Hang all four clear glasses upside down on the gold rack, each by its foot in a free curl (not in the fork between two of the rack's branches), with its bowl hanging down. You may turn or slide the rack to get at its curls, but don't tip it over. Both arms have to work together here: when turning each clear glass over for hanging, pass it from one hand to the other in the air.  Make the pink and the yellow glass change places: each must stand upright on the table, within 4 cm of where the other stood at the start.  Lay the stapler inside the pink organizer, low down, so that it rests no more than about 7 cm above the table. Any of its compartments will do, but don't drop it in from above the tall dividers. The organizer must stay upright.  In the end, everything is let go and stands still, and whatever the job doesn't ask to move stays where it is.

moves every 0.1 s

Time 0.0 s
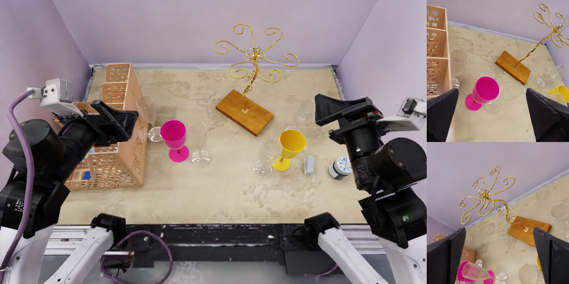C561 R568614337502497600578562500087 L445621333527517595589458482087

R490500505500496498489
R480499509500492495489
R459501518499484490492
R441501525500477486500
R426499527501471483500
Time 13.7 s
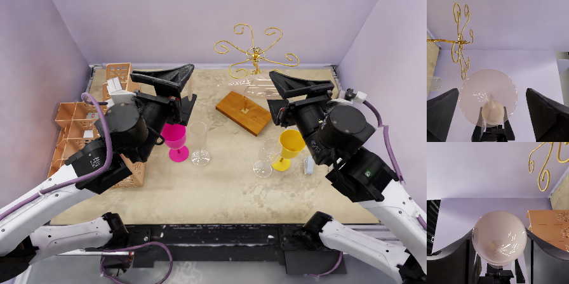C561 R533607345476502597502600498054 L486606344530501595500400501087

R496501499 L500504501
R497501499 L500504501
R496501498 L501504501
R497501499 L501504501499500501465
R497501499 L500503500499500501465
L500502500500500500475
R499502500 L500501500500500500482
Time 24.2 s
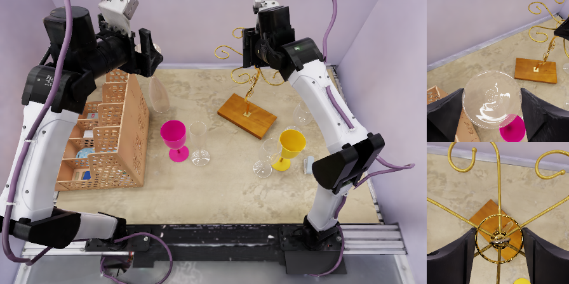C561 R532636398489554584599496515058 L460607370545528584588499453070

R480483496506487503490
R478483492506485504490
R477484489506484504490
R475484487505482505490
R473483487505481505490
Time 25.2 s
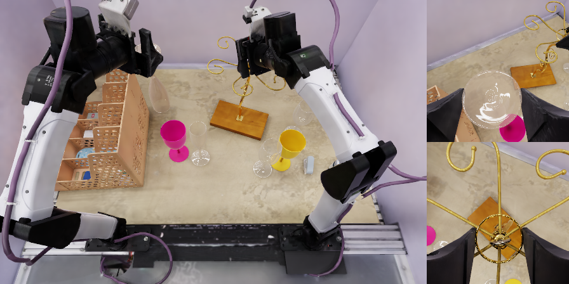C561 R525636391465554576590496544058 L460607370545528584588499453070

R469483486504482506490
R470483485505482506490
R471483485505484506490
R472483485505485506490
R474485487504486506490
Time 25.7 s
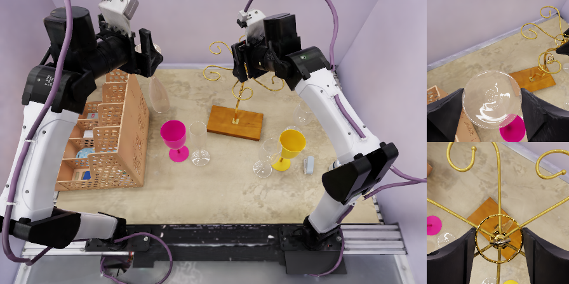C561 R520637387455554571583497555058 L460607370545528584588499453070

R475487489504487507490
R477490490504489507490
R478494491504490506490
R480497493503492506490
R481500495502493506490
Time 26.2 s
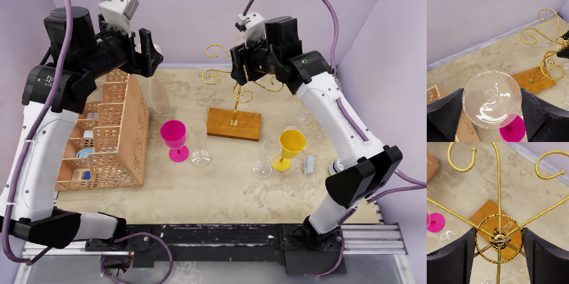C561 R519636385450552570580497560058 L460607370545528584588499453070

R481500496501494505490
R481500496500494505490
R482500497500494504490
R482501497500494504490
R481500497500494504490
R482500497500494504490
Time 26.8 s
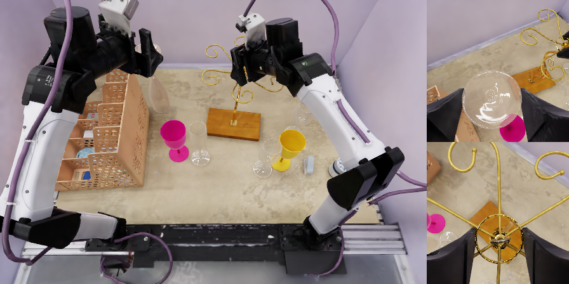C561 R518636385449550570579497561058 L460607370545528584588499453070

R482500497499495504490
R484500498499495504490
R488501499499497503490
R493501502499499503490
R498500504
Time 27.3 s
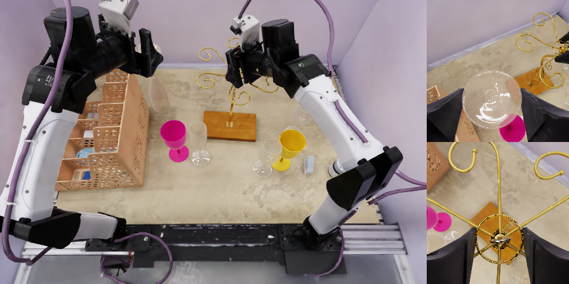C561 R514636383444550567576497565058 L460607370545528584588499453070

R499500504
R499500504
R500500504
R500500503
R501500503
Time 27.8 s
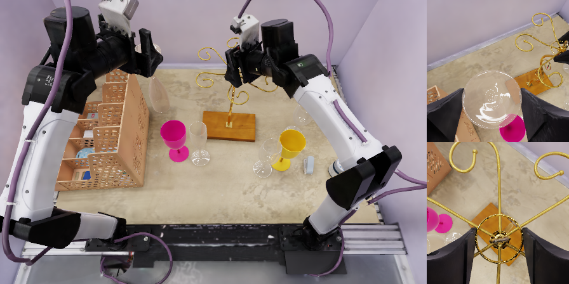C561 R514636384444549567576499565058 L460607370545528584588499453070

R501500502
R502500502
R502500501
R503500500
R503500500
R503500500
R503500500
R502500500
hold
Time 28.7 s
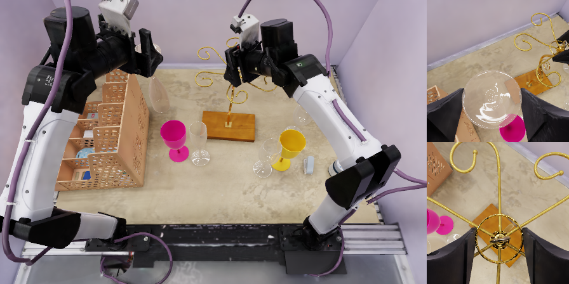C561 R513636384444548567576500565058 L460607370545528584588499453070

R501500499500500499522 L506501510
R502500499500500499522 L511503520502500500490
R502501499500500499519 L524511535
R504505499500500497500 L535517549
R504500498499500496500 L539521552502499499490
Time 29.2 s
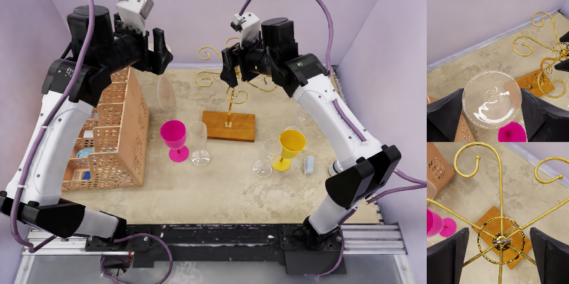C561 R513635384442547567576501565079 L467613378546531583587500451070

R504494498499500496500 L537522550502498499490
R504484497499500496500 L533513538503497498490
R504481494498501495500 L531502528505498497490
R499482480497500494500 L527491517507498496490
R495485468497500494500 L523484511507498495490
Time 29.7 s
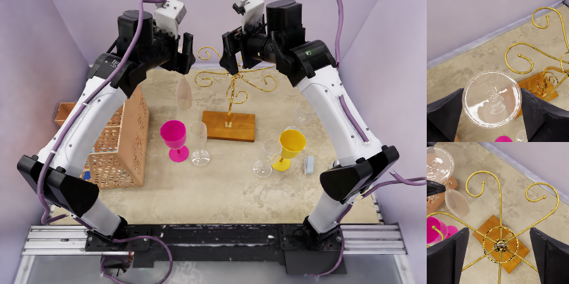C561 R511622384441541569576500565079 L479624388546536582587501451070

R488493450497499493500 L515480509507498495490
R486496439497499493500 L509481509506498495490
R489494425500499495500 L505483509505498496490
R493492416502499496500 L504483509505498496490
R494502414503498497500 L504482508505499496490
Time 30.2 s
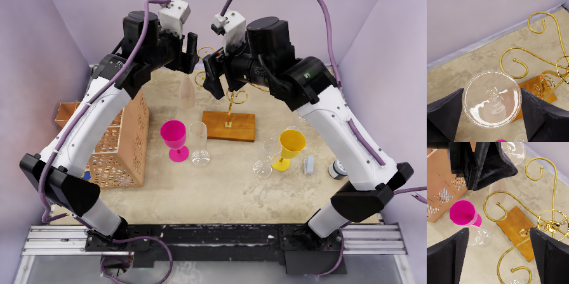C561 R500618359435543563569499572079 L481624388545534582588501452070

R493509420504498498500 L504482508505499496490
R493534435502499497500 L504484506505499496490
R492551448500500496500 L503490504503499497490
R494569467499501494500 L502496502
R494576480499502494500
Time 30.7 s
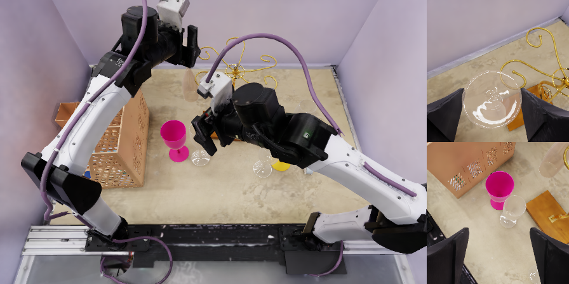C561 R493635331431547555562499579079 L482619390545529584588500453070

R499577497499502495500
R502574507500502497500
R506560519501502500500
R509548527502502502500
R512531532503502503500
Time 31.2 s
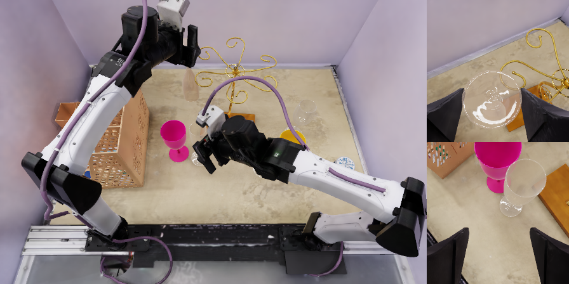C561 R495663334435554553564501577079 L482619390545529584588499453070

R511523530504501502500
R508519521504499500500
R507519514503498498500
R507517507502498496500
R507515504502498495500
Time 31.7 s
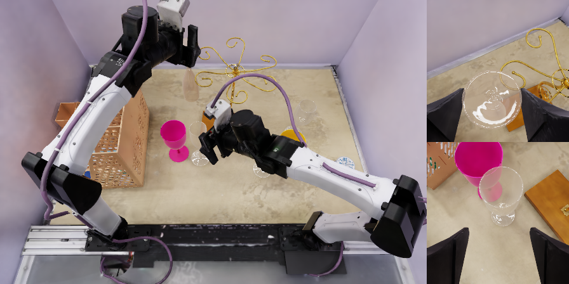C561 R496666341433549555565503576079 L482619390545529584588499453070

R507514502502498495500
R508515501502499494500
R509516501502499494500
R509517500501500493500
R509515500501500494500
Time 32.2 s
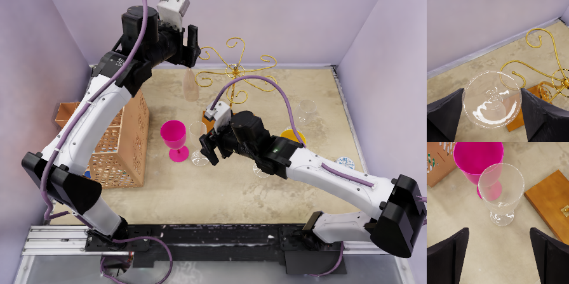C561 R496668341433550554563502577079 L482619390545529584588499453070

R506508501501500496500
R505505501
R503502501
R502501500
hold
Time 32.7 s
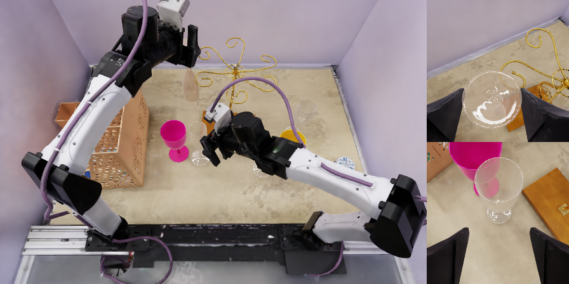C561 R497669341433551555563499578079 L482619390545529584588499453070

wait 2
L506499496
L512497493
L518497492
L520497492
L518500494
L516502495
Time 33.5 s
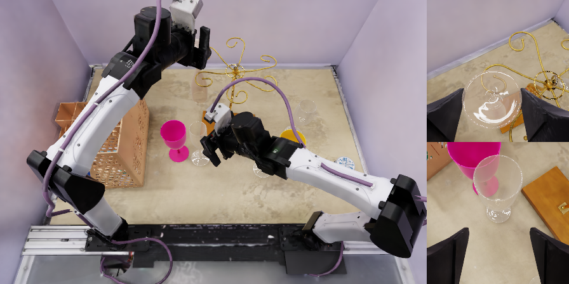C561 R498670341434552555563499578079 L490618387547528584587500451070

L516502497499497500490
L516501498
L517500502
L516500505
L513500508
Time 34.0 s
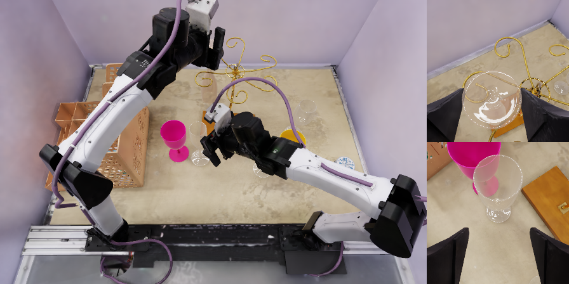C561 R498670341434552555563499578079 L499618387547528584587501451070

L510502510
L506502511
L504501512
L502501512
L500501512
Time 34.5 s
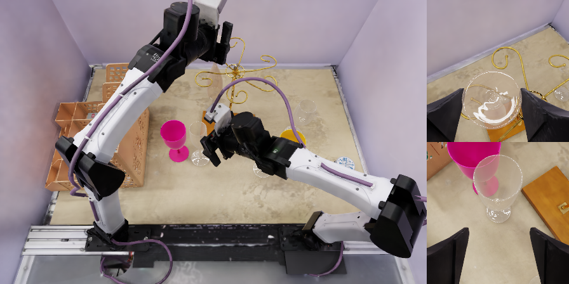C561 R498670341434552555563499578079 L503617391546528584588501452070

L497502512
L496502512
L493501512
L490501512
L488502512
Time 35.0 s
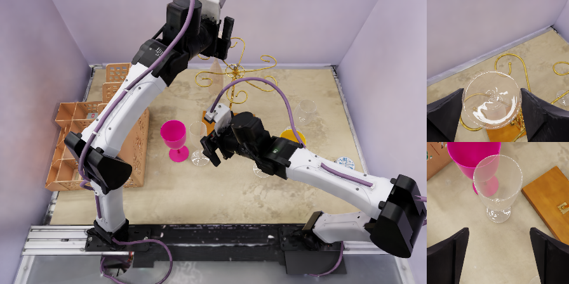C561 R498670341434552555563499577079 L503617395545528585588501453070

L488502511
L489503510
L489502510
L487502509
L487501507
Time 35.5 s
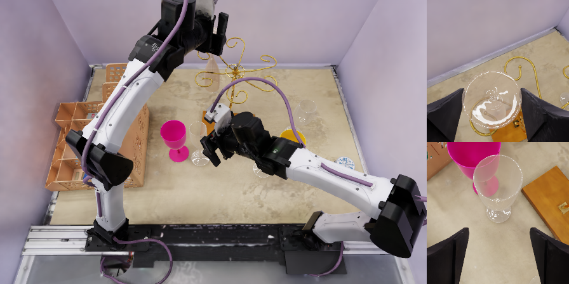C561 R498670341434552555563499577079 L499617399544528585589500454070

L486502504
L485502502
L486502499
L486502496
L486499492
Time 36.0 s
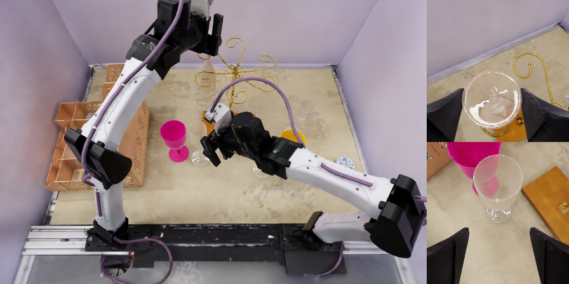C561 R498670341434552555563499577079 L497621401544531584589499454070

L486492489
L486485487504502499490
L487481487505502499490
L489482487505501499490
L493485485504502499490
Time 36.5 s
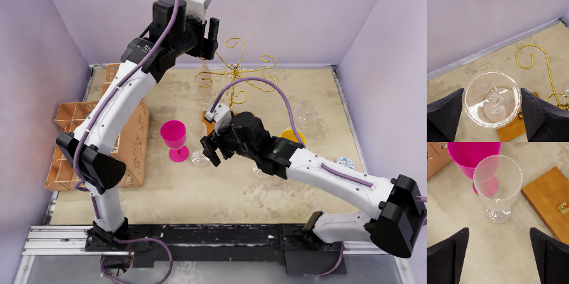C561 R498669341434551555563499577079 L494621398544532584589499454070

L498487485504502499490
L501488486504502499490
L500492490504501499490
L501497491504501499490
L498500493504501499490
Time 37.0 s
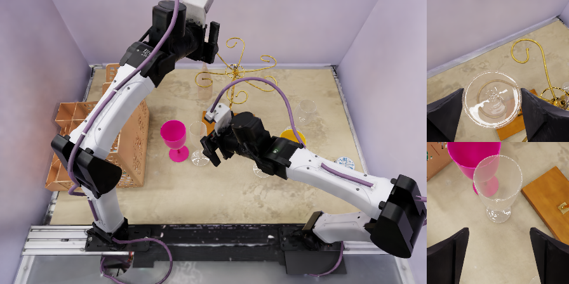C561 R498669341434551555563499577079 L495623395545533583588499453070

L496501495504500498490
L496499496505500498490
L496498496505500498490
L496497496505500498490
L496497496505500498490
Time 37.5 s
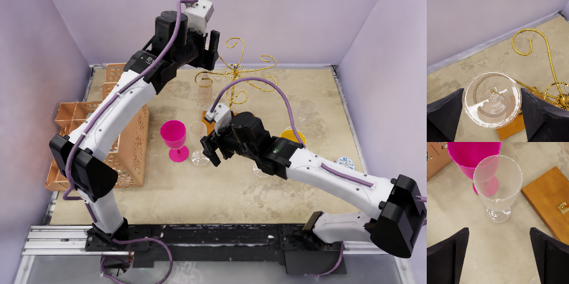C561 R498669341434551555563499577079 L495628395545533583588499453070

L496495495505500498490
L496495495504500499490
L496495495
L496495495
L496495495
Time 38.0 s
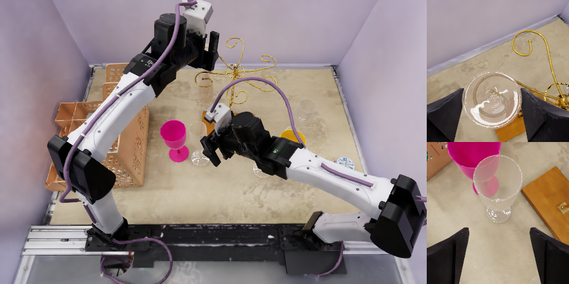C561 R498669341434551555563499577079 L495628395545531584588499453070

L495495495
L496495496
L497495497
L498496500
L499498501
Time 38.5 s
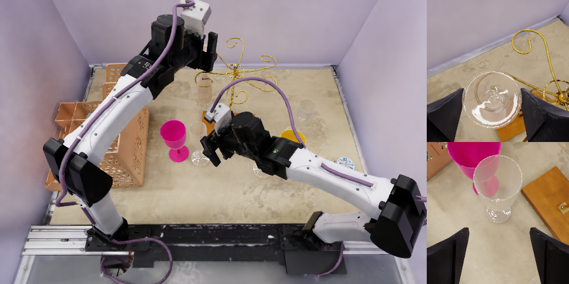C561 R498669341434551555563499577079 L494627394545529584588500453070

hold
hold
hold
hold
hold
R493502505 L499500500499500500517
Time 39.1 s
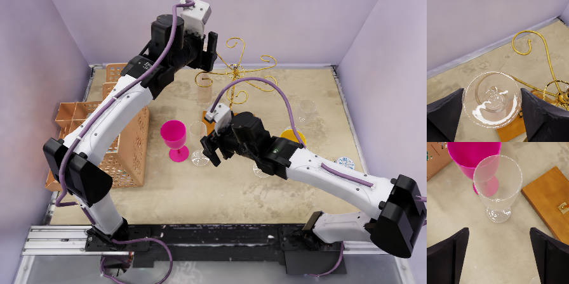C561 R498669341434551555563499577079 L494627394545529584588500453071

R486503509 L499500500499500500517
R479506515 L499501500499500500516
R472508521 L500502499
R469504525 L500495499
R468501527503501503500 L501489499
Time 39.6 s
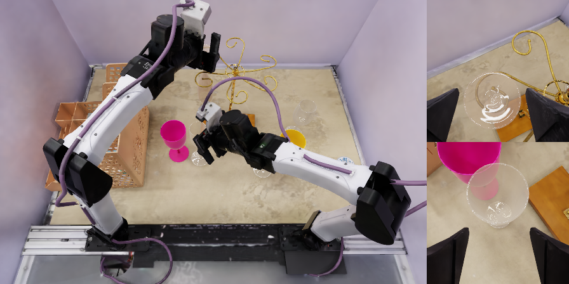C561 R492675346436555553563499577079 L494626394545529584588500453086

R470498525503501504500 L500475497498499497500
R472497523503501504500 L501464496497498495500
R479495517503501503500 L500469487493495487500
R485493513503501503500 L500485479487493480500
R490492509503501503500 L500506470482491475500
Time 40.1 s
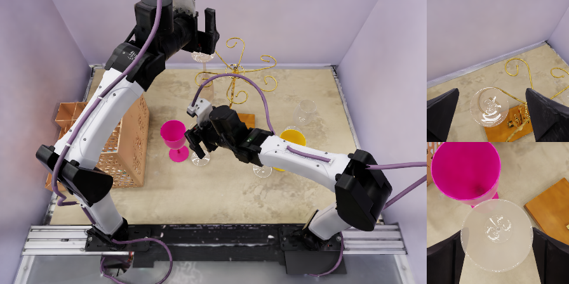C561 R487677351435554554564499577079 L493609390545519587589489456086

R491492507503500503500 L499505463481491471500
R492492507502500502500 L497498459484490467500
R492493506 L496489461487489464500
R493494506502500502460 L496490464488489463500
R496498503501500501460 L498491468488489462500
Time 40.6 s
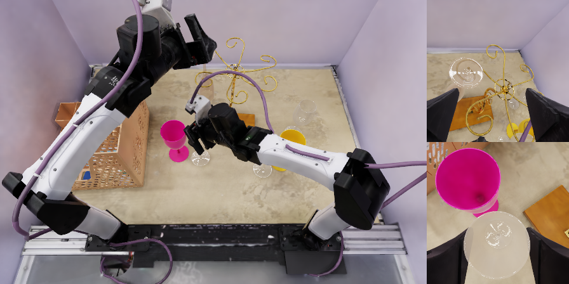C561 R485675352434552555564499577061 L490606373543516589582451469086

R499502501500500500472 L499494470488489462500
R501503500499500499485 L499497471488489462500
R503491495500501500485 L499499471488489462500
R505479491500501501485 L498500472488490462500
R520473477500502507490 L497502474488490462500
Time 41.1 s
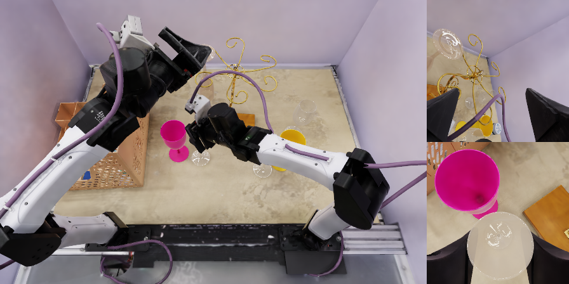C561 R485675352435552555564499577055 L489603359539507592555418483086

R534467462501502512490 L497504475488490463500
R548472451501502518490 L497508477489491465500
R551481449502503522490 L497510479489492467500
R548493453500503526490 L496511484490493471500
R547501456498504529490 L497511487491493474500
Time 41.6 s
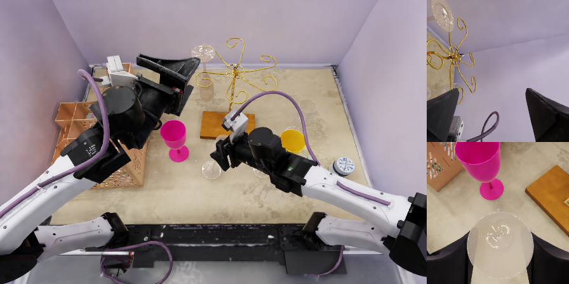C561 R504669334429537559567511573055 L487603347534501594519402494086

R541491465497504532490 L499511492492495479500
R536476474497505535490 L501513495492496484500
R529453486497506537490 L501513500493497490500
R526443491495506537490 L503514501494498493500
R528438493492506536490 L505515503495498497500
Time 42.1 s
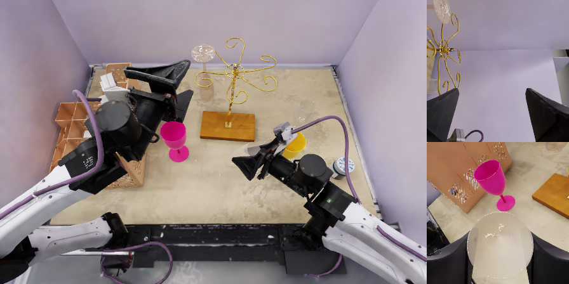C561 R519656327427506568564540566055 L484602343530498595500400498086

R531437493489506535490 L507517503495499500500
R535436492486506533490 L508516504496500501500
R538434491485506533490 L508517505496500502500
R537440491482507531490 L508517504496500503500
R534451492479506530490 L508516504496500503500
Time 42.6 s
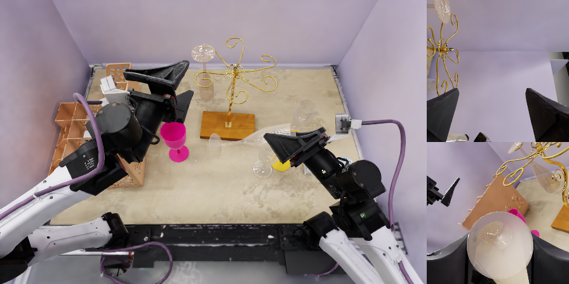C561 R536627327442482579549570552055 L484602343529498596498400498086

R528459496477506529490 L508515504496500503500
R525462502477506529490 L507515504496501503500
R516467514475506529490 L505512503497501503500
R509471527473505528490 L502508501498501503500
R498482542472504526490 L500504500
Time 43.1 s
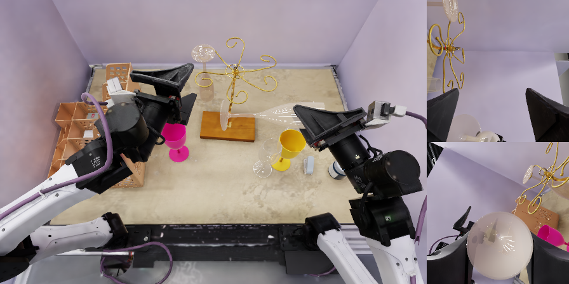C561 R545608330456482588524592531055 L486606344529501596500400501086

R493489551472505523490
R488497548476504519490
R485499542480504516490
R489499530486504512490 L501498499
R491499520490503509490 L501498499
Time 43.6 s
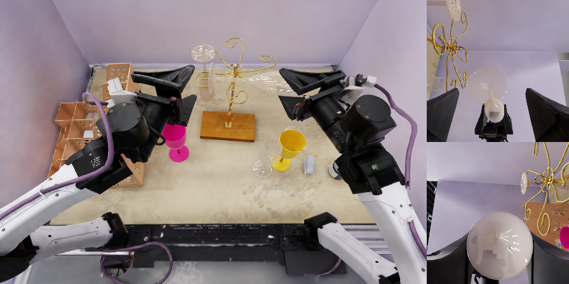C561 R539608350461501592507600502055 L486607344530502595501400502086

R495497511495503506490 L500498499
R497495505497502505490 L500497499
R498495501499501503490 L500498500
R500496500 L499497500
R500496498 L499498500
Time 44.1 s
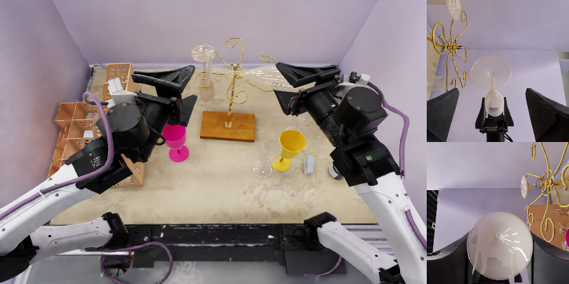C561 R537608353464503593503600498055 L487607344530502595501400502086

R500496497 L500498500
R500496497 L500498500
R499496496 L499498500
R499496497 L499498500
R500497497 L500498500
R501498498 L500498500
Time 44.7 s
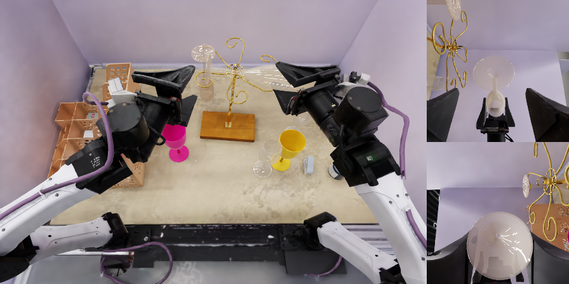C561 R537607352463502593502600498055 L487607344530502595501400502086

R501499498 L500498500
L500498500
L499498500
L500498500
L499498500
L500498500
L499498500
L500498500
L500498500
L500498500
L500498500
L499498500
L500498500
L500498500
L500498500
L499498500
R492501496500497500490 L500498500
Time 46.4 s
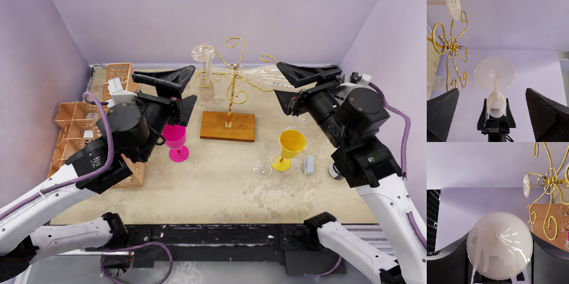C561 R537607352463502593502600499055 L487607344530502595502400502086

R483501491500494500490 L500498500
R475501486500490500490 L500498500
R473501483500489500490
R477501485500491500490
R480500487500492500490
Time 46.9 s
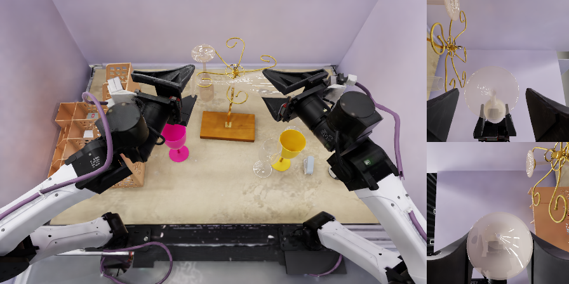C561 R528607346452502588502600499055 L487606344530502595501400501086

R489501493500495500490
R496501497
R499501500
hold
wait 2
L500500500500500500466
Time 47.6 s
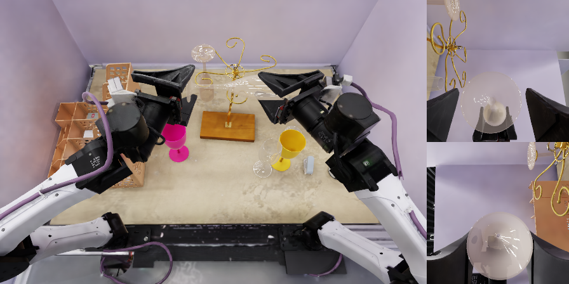C561 R526607345450502586502600499055 L487606344530502595501400502082

L500500500500500500466
L500500500500500500475
L500500500500500499483
L500499500500500499483
L500500500500500499483
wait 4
R499502500499500499533
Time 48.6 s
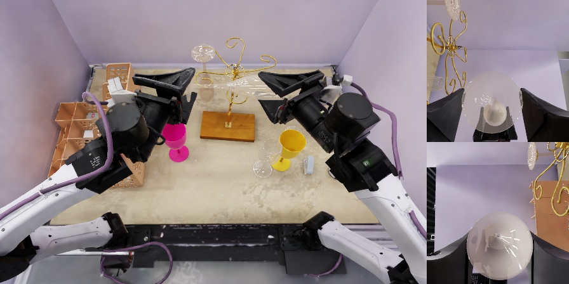C561 R526607345450502586501600499057 L487606344530502595501400502070

R499503500499499499533
R508504490499499499529
R518505479498498498500
R534514463498499494500 L500501500500500500490
R548524453497500490500 L500502500500500501490
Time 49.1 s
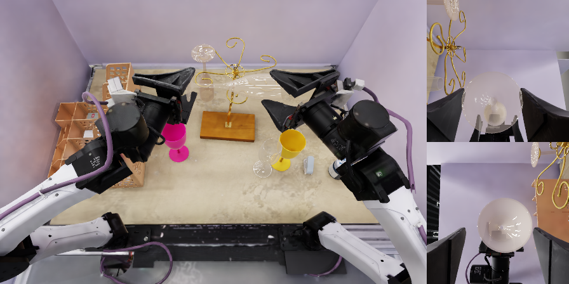C561 R533605338450499587501600502087 L487606344530501595501400501070

R544551458493501479472 L503504494500502508490
R534574468489500470472 L506506488501504514490
R522592479484497464479 L509508481503507523490
R518606488480496461500 L510508476504510530490
R523604485481496461500 L507507476506510534490
